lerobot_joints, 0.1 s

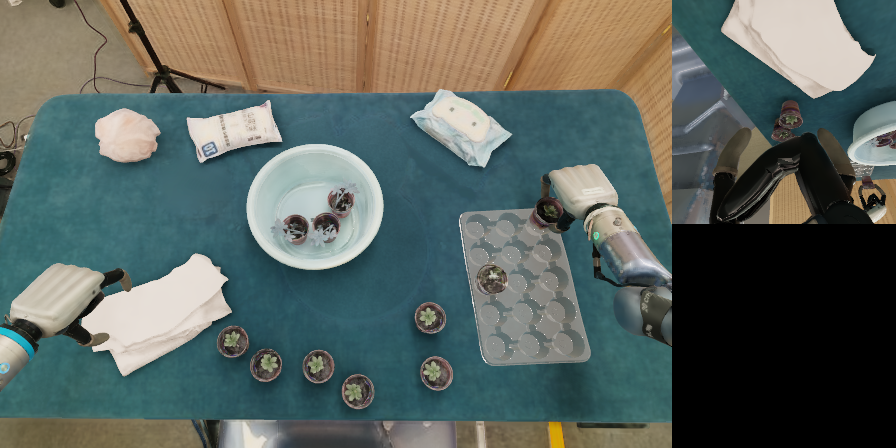R joints 48 -75 1 -59 -52 29 -6, 516 -428 92, -1 26 -96, 100 2 0, 50, tips -20 91 123, -36 132 143, -29 81 87, -42 78 75, -55 82 61. L joints 2 -58 -56 -105 127 3 -29, 359 327 177, -18 -49 -85, 94 -33 0, 68, tips 33 80 127, 49 138 137, 46 76 89, 53 76 66, 69 76 56. Camera 209 -26 859, 37 0 -93, -6 -100 -2
{"right_j1.pos": 48.0, "right_j2.pos": -75.1, "right_j3.pos": 1.0, "right_j4.pos": -58.7, "right_j5.pos": -51.5, "right_j6.pos": 29.0, "right_j7.pos": -6.2, "right_grip.pos": 49, "right_thumb_x.pos": -20.3, "right_thumb_y.pos": 91.1, "right_thumb_z.pos": 123.2, "right_index_x.pos": -36.3, "right_index_y.pos": 132.2, "right_index_z.pos": 143.5, "right_middle_x.pos": -29.2, "right_middle_y.pos": 80.5, "right_middle_z.pos": 87.2, "right_ring_x.pos": -41.8, "right_ring_y.pos": 77.7, "right_ring_z.pos": 74.6, "right_little_x.pos": -55.1, "right_little_y.pos": 81.8, "right_little_z.pos": 60.8, "left_j1.pos": 1.8, "left_j2.pos": -58.2, "left_j3.pos": -56.3, "left_j4.pos": -105.3, "left_j5.pos": 126.8, "left_j6.pos": 2.8, "left_j7.pos": -29.4, "left_grip.pos": 72, "left_thumb_x.pos": 32.9, "left_thumb_y.pos": 80.3, "left_thumb_z.pos": 127.1, "left_index_x.pos": 48.7, "left_index_y.pos": 137.9, "left_index_z.pos": 137.0, "left_middle_x.pos": 46.5, "left_middle_y.pos": 76.0, "left_middle_z.pos": 88.8, "left_ring_x.pos": 53.4, "left_ring_y.pos": 76.3, "left_ring_z.pos": 66.1, "left_little_x.pos": 68.5, "left_little_y.pos": 75.6, "left_little_z.pos": 55.9}

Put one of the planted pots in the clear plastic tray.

{"right_j1.pos": 47.7, "right_j2.pos": -75.8, "right_j3.pos": 1.4, "right_j4.pos": -56.6, "right_j5.pos": -53.1, "right_j6.pos": 28.0, "right_j7.pos": -4.5, "right_grip.pos": 38, "right_thumb_x.pos": -20.3, "right_thumb_y.pos": 91.1, "right_thumb_z.pos": 123.3, "right_index_x.pos": -36.3, "right_index_y.pos": 132.1, "right_index_z.pos": 143.4, "right_middle_x.pos": -29.2, "right_middle_y.pos": 80.5, "right_middle_z.pos": 87.2, "right_ring_x.pos": -41.8, "right_ring_y.pos": 77.7, "right_ring_z.pos": 74.6, "right_little_x.pos": -55.1, "right_little_y.pos": 81.8, "right_little_z.pos": 60.8, "left_j1.pos": 1.8, "left_j2.pos": -58.2, "left_j3.pos": -56.3, "left_j4.pos": -105.3, "left_j5.pos": 126.8, "left_j6.pos": 2.8, "left_j7.pos": -29.4, "left_grip.pos": 78, "left_thumb_x.pos": 32.7, "left_thumb_y.pos": 80.8, "left_thumb_z.pos": 126.7, "left_index_x.pos": 48.8, "left_index_y.pos": 137.1, "left_index_z.pos": 137.0, "left_middle_x.pos": 46.5, "left_middle_y.pos": 76.0, "left_middle_z.pos": 88.8, "left_ring_x.pos": 53.4, "left_ring_y.pos": 76.3, "left_ring_z.pos": 66.1, "left_little_x.pos": 68.5, "left_little_y.pos": 75.6, "left_little_z.pos": 55.9}
